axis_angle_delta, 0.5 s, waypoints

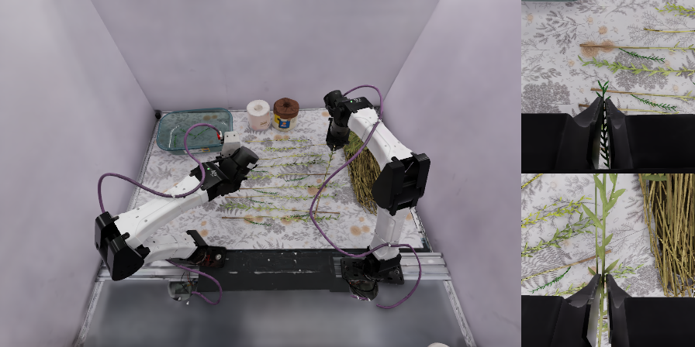R 415 -173 149, 37 -15 -92, -22 -97 7, 7. L 259 188 187, 78 17 -60, 21 -98 -1, 4. Camera -145 41 850, 51 7 -86, 9 -100 -3

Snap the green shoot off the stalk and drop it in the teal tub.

right position: 6.7 -13.4 0.2; rotation: 0.23 -0.03 0.97 15.7; gripper: 0.0
left position: 14.3 8.6 -0.9; rotation: -0.07 0.34 -0.94 5.5; gripper: 0.0
